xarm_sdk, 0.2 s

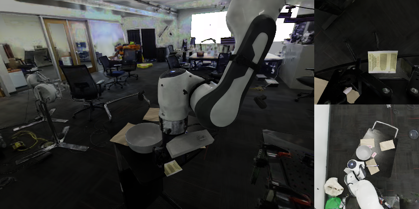R 518 157 17, -1 0 -100, 65 76 -1, 85. Camera 378 542 455, 41 -81 -42, -90 -43 -4
arm.set_servo_cartesian([518.4, 156.5, 16.6, -179.4, -0.3, 139.3])
arm.set_gripper_position(819)

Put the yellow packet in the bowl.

arm.set_servo_cartesian([528.1, 157.7, 8.1, -179.6, 0.0, 140.6])
arm.set_gripper_position(808)
